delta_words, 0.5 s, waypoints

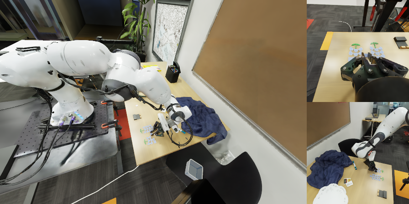R 67 723 330, -69 70 -21, -30 0 95, 21. Camera 754, 7 73 68, 99 -10 0

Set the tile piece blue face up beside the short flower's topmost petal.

R right 6 down 10 tipright 1 close 21
